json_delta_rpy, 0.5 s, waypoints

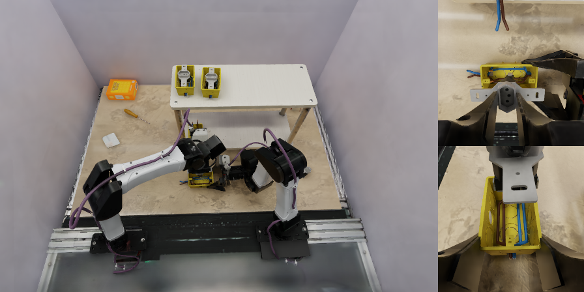R 224 -38 32, 2 98 -19, 100 -2 -1, 60. L 235 0 129, 50 0 -87, 1 -100 0, 22. Camera -166 -26 983, 50 -6 -87, -7 -100 3

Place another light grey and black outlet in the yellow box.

{"right": {"position": {"x": 0.0, "y": 0.1, "z": 0.2}, "rotation": {"roll": -0.1, "pitch": 0.2, "yaw": -0.8}, "grip": 0.23}, "left": {"position": {"x": -2.8, "y": 0.5, "z": -13.9}, "rotation": {"roll": -0.1, "pitch": 0.5, "yaw": 0.9}, "grip": 0.00}}
